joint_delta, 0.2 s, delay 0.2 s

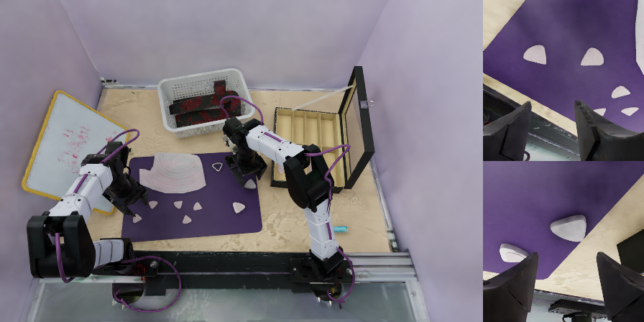R joints 38 123 97 -63 0 6, 295 -75 48, -2 -1 -100, 52 -85 0, 62. L joints 3 72 45 -61 -1 -52, 168 288 76, 1 1 -100, 81 -59 0, 44. Camera -158 -18 990, 49 -2 -87, 3 -100 4

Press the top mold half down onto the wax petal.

R500499500500500500501 L507490492491505501500
